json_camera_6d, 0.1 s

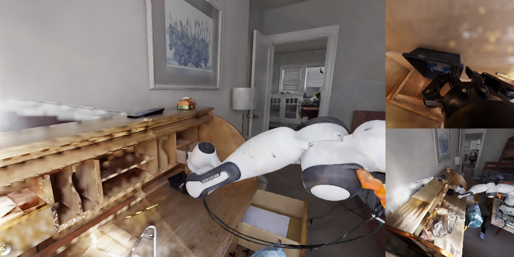R -44 304 969, -28 66 69, -63 42 -66, 45. Camera 543, -1 -98 -21
{"arm": {"position": [-0.044, 0.304, 0.969], "rotation": [0.725, 0.619, -0.301, -0.629, 0.418, -0.656], "gripper": 0.045}}

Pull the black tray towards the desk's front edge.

{"arm": {"position": [-0.043, 0.304, 0.970], "rotation": [0.727, 0.616, -0.303, -0.628, 0.418, -0.657], "gripper": 0.045}}
